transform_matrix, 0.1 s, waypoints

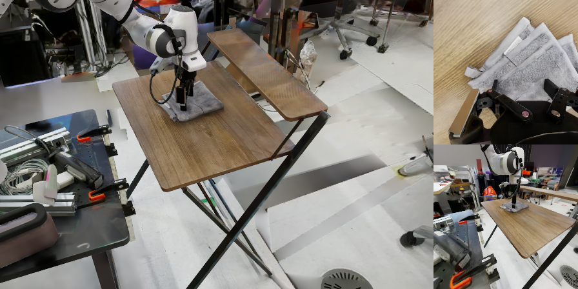R 639 233 16, -1 -1 -100, 51 86 -2, 88. Camera 338 -977 863, 25 73 -64, 95 -32 0
matrix: -0.860 0.509 -0.009 0.639 0.510 0.860 -0.014 0.233 0.001 -0.017 -1.000 0.016; gripper: 0.088

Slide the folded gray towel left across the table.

matrix: -0.873 0.488 -0.002 0.650 0.488 0.873 0.005 0.152 0.004 0.003 -1.000 0.012
